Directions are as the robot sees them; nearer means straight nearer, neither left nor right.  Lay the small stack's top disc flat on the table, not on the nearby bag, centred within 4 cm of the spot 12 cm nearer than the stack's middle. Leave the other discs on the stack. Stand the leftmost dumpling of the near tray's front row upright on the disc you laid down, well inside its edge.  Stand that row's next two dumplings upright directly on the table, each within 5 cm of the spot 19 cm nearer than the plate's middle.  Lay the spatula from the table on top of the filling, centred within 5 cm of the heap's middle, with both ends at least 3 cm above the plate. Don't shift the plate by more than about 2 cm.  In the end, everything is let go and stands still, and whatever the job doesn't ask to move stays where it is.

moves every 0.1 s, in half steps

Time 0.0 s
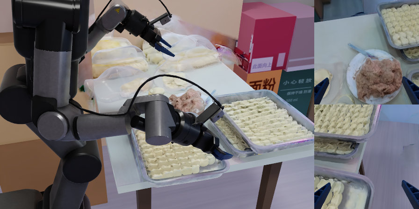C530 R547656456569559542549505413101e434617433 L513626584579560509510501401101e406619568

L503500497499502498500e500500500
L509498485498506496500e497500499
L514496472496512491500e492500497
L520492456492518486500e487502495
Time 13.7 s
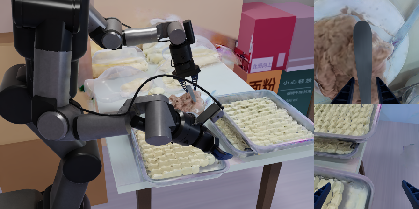C530 R547656456569559542549505413101e434617433 L536671577526597504596474510039e451601570

L495480504502500499540
L489466509503500497530
L471468524502500495517e461516545
L454476535503500497507e447520558
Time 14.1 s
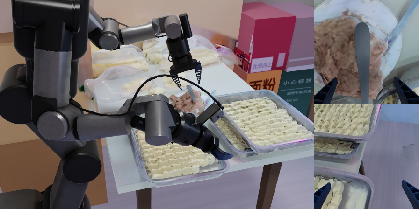C530 R547656456569559542549505413101e434617433 L532664579529596505595471510078e447603574

L464492529
L488500507
L496502500
L496502500
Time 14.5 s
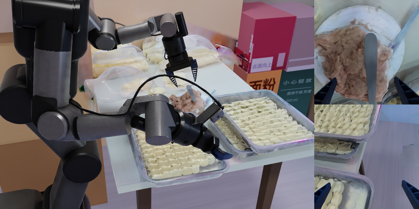C530 R547656456569559542549505413101e434617433 L530664581529596506595471509079e444604577

L496502502
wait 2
L493504505e497504497
L483508521501502502500e491510493
L467514539502504506500e483516490
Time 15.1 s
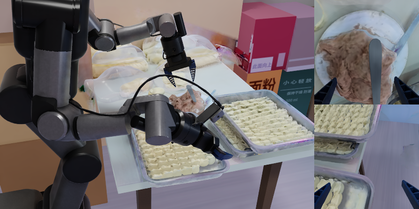C530 R547656456569559542549505413101e434617433 L528665583528596506596472507079e443605577

L445522554501504508500e475520487
L426530565501504513500e469526483
L406540569500504515500e465526480
L397542564498502516500e463526479
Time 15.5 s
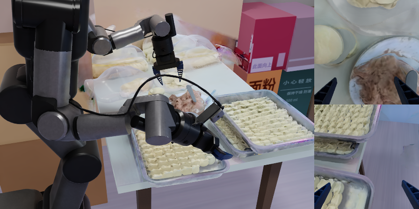C530 R547656456569559542549505413101e434617433 L510671598518598507598482501079e436610574

L395542554498500516500e465522480
L410534539497500514500e471518484
L442524521497500508500e483510490
L477510508e493504494
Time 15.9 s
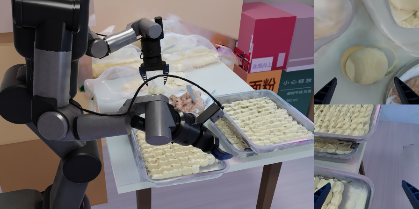C530 R547656456569559542549505413101e434617433 L495677605510599506599490501079e431613571

L496502500
hold
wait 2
L503506501499500503500e508496503
L507518501496500506500e520488511
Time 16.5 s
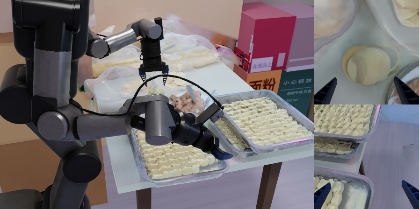C530 R547656456569559542549505413101e434617433 L495679605509599505600491501079e432613571

L513526505494500511500e535478520
L511528506492500512500e542472525
L511524504494498511500e537472521
L506516504497498508500e526480515
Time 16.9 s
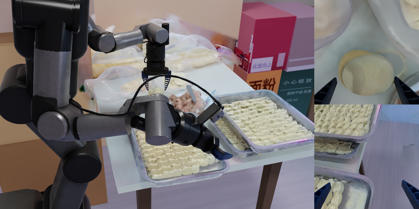C530 R547656456569559542549505413101e434617433 L496685605500600500600500501079e439608575

L505504502e512490508
L503498503
L503498501
L503498503
hold
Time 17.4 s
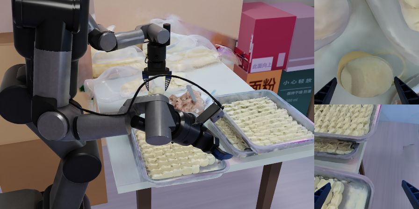C530 R547656456569559542549505413101e434617433 L497685606499600500600500502079e440607576

L503498501e501500502
Le498500501
L498498501e500500500
Le500500500
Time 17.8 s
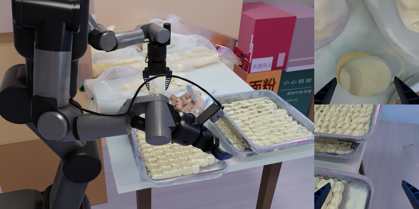C530 R547656456569559542549505413101e434617433 L497684606500600501600500502079e440607576

hold
hold
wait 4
L502500499500500500467
L502500499500500500467
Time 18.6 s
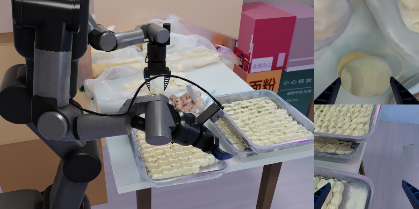C530 R547656456569559542549505413101e434617433 L497685606500600500600500502064e440607576

L500500500500500500479
L502500499500500500488
L502500499500500500488
L502500499500500500488
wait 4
L498488501502500495490
L498476501506500489490
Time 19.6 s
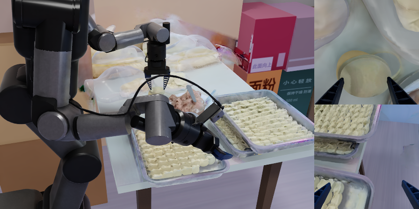C530 R547656456569559542549505413101e434617433 L497683606503600502600497502060e437609575

L474478490506502489490
L448484477504502494490e421538493
L423500464500504500490e408534499
L407512462500508504490
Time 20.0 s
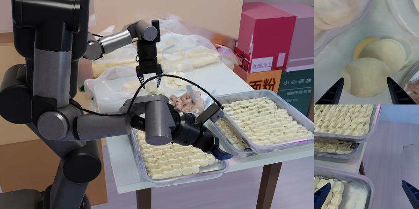C530 R547656456569559542549505413101e434617433 L487680601507600503600493500060e425615573

L439512476
L478506490
hold
hold
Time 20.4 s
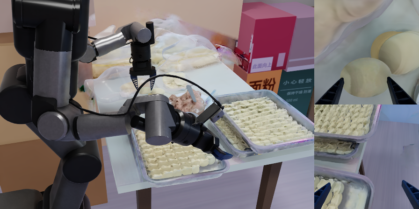C530 R547656456569559542549505413101e434617433 L482681599506600503600494499060e418617570

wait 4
L477526486499504503490e487506484
L430570465496510511490e459516457
L412580458495510513490e454516450
L446544476495502509490e473508473
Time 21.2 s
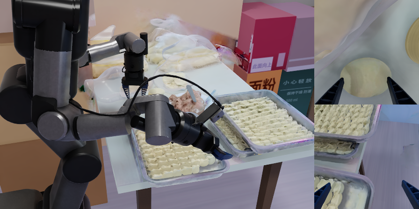C530 R547656456569559542549505413101e434617433 L470692592500600500600500492060e413619564

L487510495
hold
hold
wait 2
L499498503500500500514
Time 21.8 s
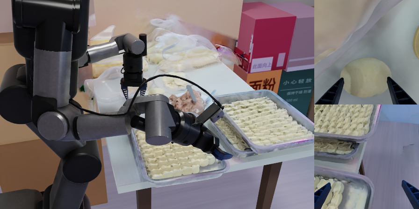C530 R547656456569559542549505413101e434617433 L470693592500600500600500493061e412619564

L499498503500500500510
L501472497500502500506
L501444493502504499500e480496535
L510436463506522489500e455498526
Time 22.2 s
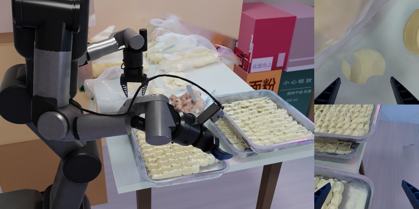C530 R547656456569559542549505413101e434617433 L470687591500600499600500493069e411619566

L506444434511540484500
L509454391508556483500
L515460369506568484500e458498503
L514478357503572492500e486496523
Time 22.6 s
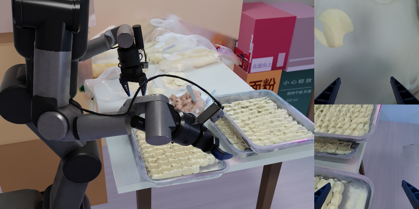C530 R547656456569559542549505413101e434617433 L474676568514599503586489451069e403619566

L512496362504574498500
L518502361503574501500
L519504363503572501500e564496511
L520512360502572504500e584492507
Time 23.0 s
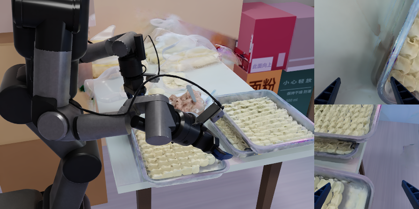C530 R547656456569559542549505413101e434617433 L477676540513599497550491414069e410619567

L518518366505574507500
L512510418504544505500
L505500472502512499500e523496499
hold
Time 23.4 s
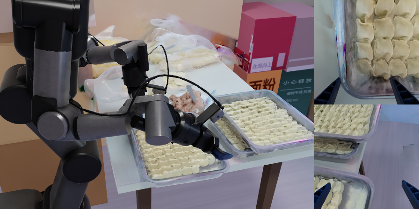C530 R547656456569559542549505413101e434617433 L479678526510599497528494404069e421618565

hold
hold
hold
L505502496498482501460
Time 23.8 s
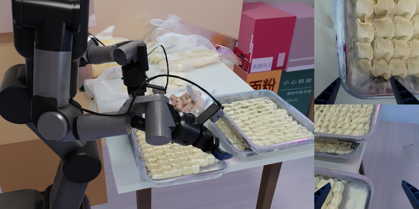C530 R547656456569559542549505413101e434617433 L479678526510599497527494404069e421618566

L508504492495462504460
L504508494498472505469
L499512498501492506488e527490521
L498520501503500507500e538486532
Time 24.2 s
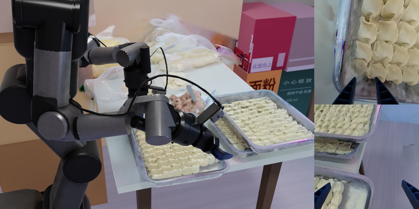C530 R547656456569559542549505413101e434617433 L480680525507600497544494410025e423617565

L503524507506502508500
L499530503505500511500
L499532498505500511500e535486506
L501526497502500506500e532484519
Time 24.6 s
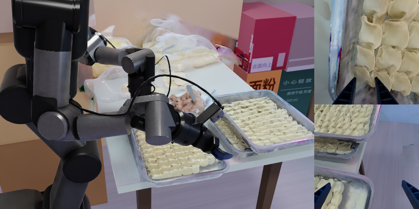C530 R547656456569559542549505413101e434617433 L480686525500600499544499410025e429615566

L504518505
L500510504
L499504503
hold
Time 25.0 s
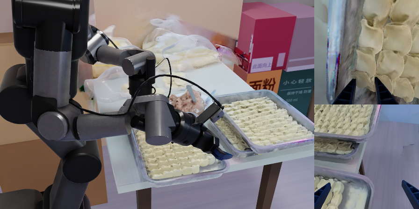C530 R547656456569559542549505413101e434617433 L480688525500600500544500410025e431614567

hold
L498502501500500500494
L498500501500500500494
L498500501500500500488
L500500500500500500489
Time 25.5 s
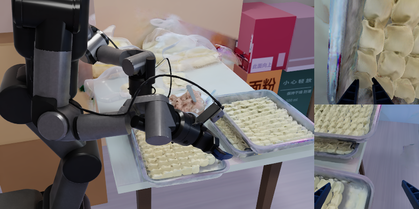C530 R547656456569559542549505413101e434617433 L480688525500600500544500410017e431614568

L500500500500500500491
L500500500500500500493
L500500500500500500495
L500500500500500500495
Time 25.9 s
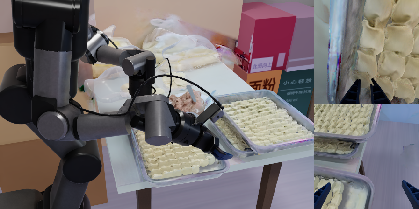C530 R547656456569559542549505413101e434617433 L480688525500600500544500410012e431614568

L500500500500500500504
hold
hold
hold
L500494500499500498500e494502502
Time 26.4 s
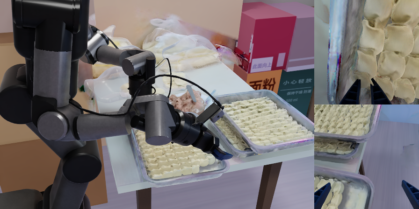C530 R547656456569559542549505413101e434617433 L480688525500600500543500410012e430614568

L498478501496498491500e480504513
L498456505493496483500e461508526
L494440511491494480500e450508530
L490434513491492480500e447506529
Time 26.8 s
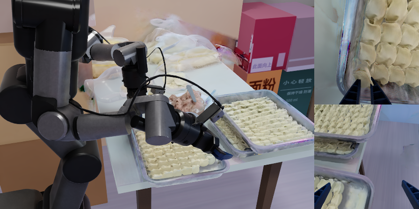C530 R547656456569559542549505413101e434617433 L479678526512599495545490411012e423616572

L489440514492494482500e454504524
L493460509496496486500e468502516
L496484506e488500507
L499496503
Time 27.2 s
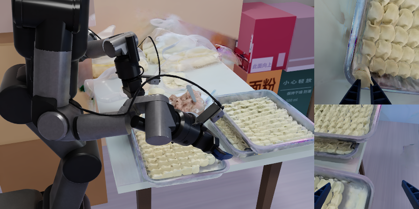C530 R547656456569559542549505413101e434617433 L478671528520598493547484413012e417616576

hold
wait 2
L505498507e502500499
L520498522502496499500e503500497
L540500546504492498500e500502491
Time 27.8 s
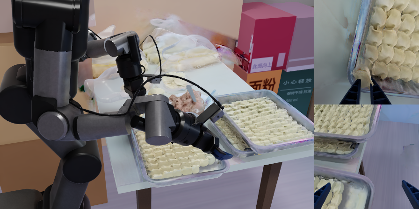C530 R547656456569559542549505413101e434617433 L480671531520598494547485413011e417616575

L551500567506490498500e499504487
L553502591506486498500e497506484
L545506609506484499500e495506483
L532514624506482504500e496506482
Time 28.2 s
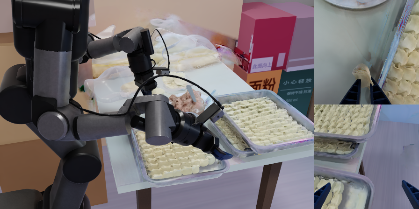C530 R547656456569559542549505413101e434617433 L490672551522598501554489417011e417617572

L511522630506480508500e496506480
L487530630503480512500e493506479
L464538623500480515500e491506480
L443544610496480517500e489506481
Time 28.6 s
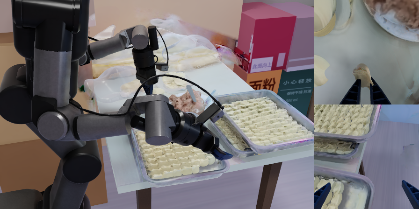C530 R547656456569559542549505413101e434617433 L487678577513599506564496423011e416618569

L431544591494484516500e488506481
L426542570492486517500e488504483
L430538550491488515500e492504486
L445530533493490509500e493502488
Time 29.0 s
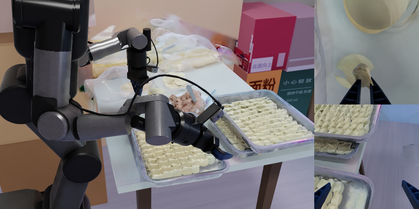C530 R547656456569559542549505413101e434617433 L474685590503600502570500428011e414619566

L463520516496494506500e494502492
L486508504e498500496
hold
hold
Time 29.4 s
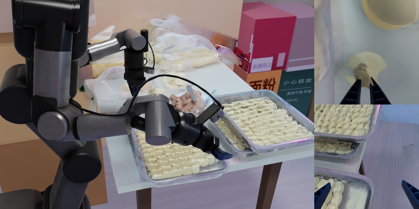C530 R547656456569559542549505413101e434617433 L470688592500600501572500430011e413619565

hold
hold
L500500500500500500519
L500498500500500500519
L500472496503500492513
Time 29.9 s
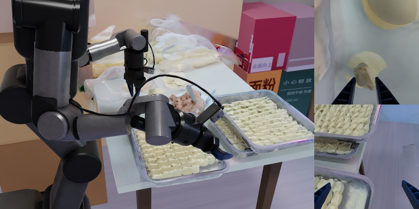C530 R547656456569559542549505413101e434617433 L470686592501600501572500430028e412619565

L503446492507502486500e453500518
L505446461508508483500e443500514
L504456435509518485500
L508474398502522490500
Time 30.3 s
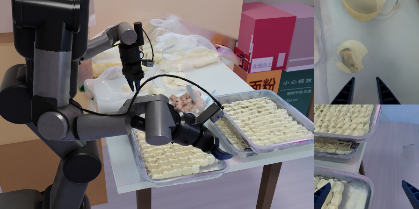C530 R547656456569559542549505413101e434617433 L472677585511599505567496426029e404620565

L513488379498524494500
L514496372497526497500e492500497
L515498374496526500500e503500512
L513502379498530501500
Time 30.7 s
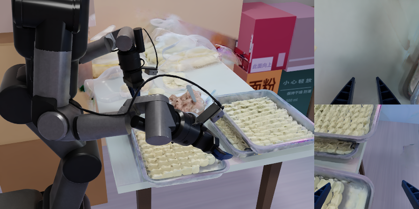C530 R547656456569559542549505413101e434617433 L475675560514599501554493416029e403620561

L517500375497528499500
L516504371496526502500e538500488
L517506373497526503500e552498495
L517512379500528504500
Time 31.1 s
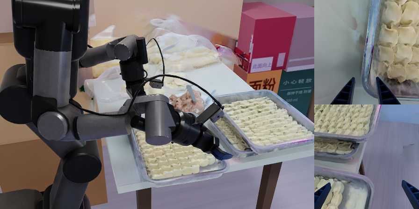C530 R547656456569559542549505413101e434617433 L478677532512599496536492407029e412620557

L518514376501526506500
L511508425500516504500
L504500479500508500500
hold
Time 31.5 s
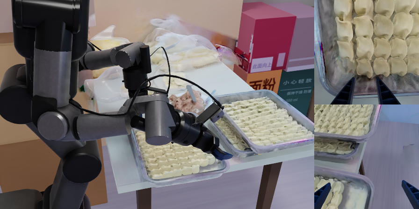C530 R547656456569559542549505413101e434617433 L480678519510599495527493404029e420619554

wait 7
L500516500503500507500
L503532501507500512500
L505540502507500512500
L504538498505500511500
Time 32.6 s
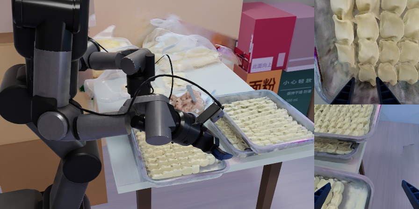C530 R547656456569559542549505413101e434617433 L480685520502600499527498404029e425618555

L502530499503500507500e531490517
L504520498e525492522
L504510505
hold
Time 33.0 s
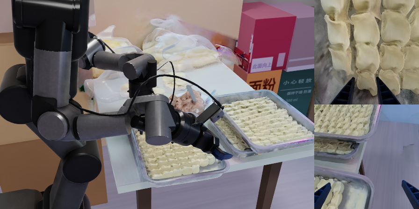C530 R547656456569559542549505413101e434617433 L480688519500600500527500404029e429616557

hold
hold
L500500500500498500494
L500500500500500500494
L500500500500500500488
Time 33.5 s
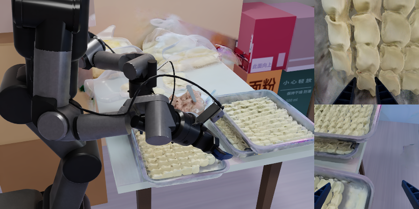C530 R547656456569559542549505413101e434617433 L480688519500600500527500404023e429616557

L500500500500500500488
L500500500500500500488
L500500500500500500491
L500500500500500500491
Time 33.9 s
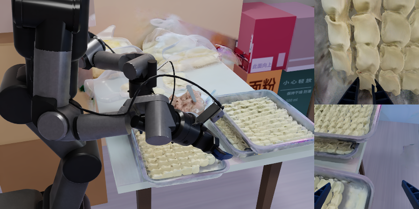C530 R547656456569559542549505413101e434617433 L480688519500600500527500404015e429616557

L500500500500500500494
L500500500500500500504
hold
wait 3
L501496502e494502502
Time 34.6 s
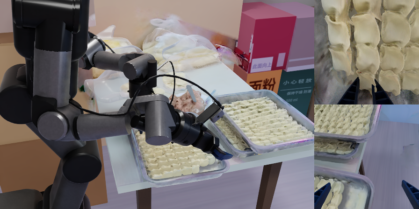C530 R547656456569559542549505413101e434617433 L480688519500600500527500404015e428617558

L501486506498498494500e484504509
L498474512493498490500e467510519
L494464522492496486500e454512524
L493454529493496483500e447510528
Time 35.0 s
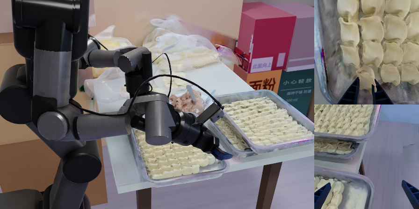C530 R547656456569559542549505413101e434617433 L480683521507600496528494404015e423618560

L490446533495496483500e445508528
L487446534495496483500e446506526
L487450534495496485500e447504523
L485460531497496488500e457502517
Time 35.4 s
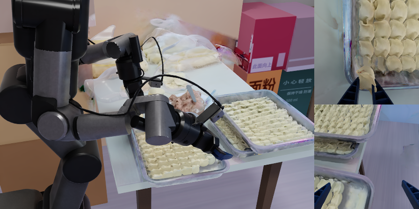C530 R547656456569559542549505413101e434617433 L478671528520598492529487405015e412619566

L491474519499498492500e474500509
L495490509e489500505
L499498503
hold
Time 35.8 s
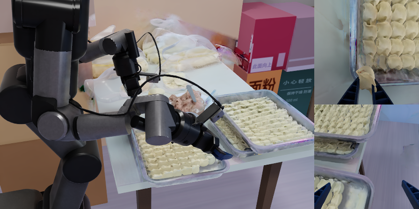C530 R547656456569559542549505413101e434617433 L477669530523597492529486405015e409619567

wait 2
L506504515503498501500e504500498
L526516545508492503500e514500498
L549532583511486506500e529498496
L559542612513482510500e541496493
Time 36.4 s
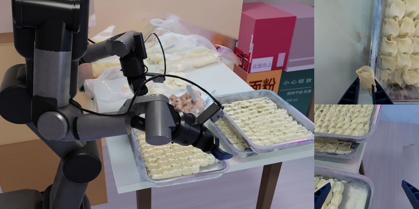C530 R547656456569559542549505413101e434617433 L483674542519598500535493407015e413619567

L553548627511480515500e547496493
L536550622504478518500e549494492
L517548604497480519500e544492492
L500546576493484518500e540492491
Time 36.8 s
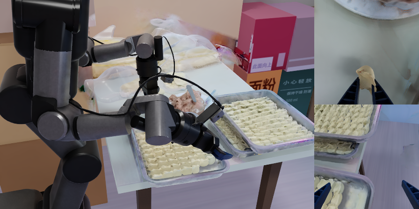C530 R547656456569559542549505413101e434617433 L488685566506600504547501412015e421618565

L495536548491486515500e532492493
L495522524493492509500e520496496
L501508506e509498496
L504500498
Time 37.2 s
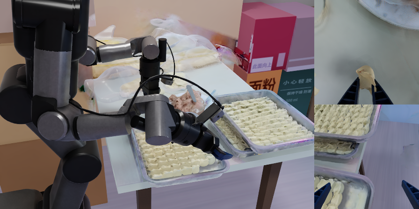C530 R547656456569559542549505413101e434617433 L487689571499600500551501414015e425617564

L503500497
hold
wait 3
L502498499500500500519
L502498499500500500519
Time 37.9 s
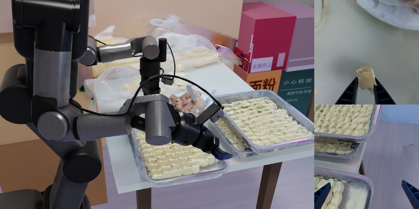C530 R547656456569559542549505413101e434617433 L488689571500600500551500414025e425617565

L500470496501500493513
L499444492503500486500e466504532
L496442460501504482500e454506529
L487450436503512481500
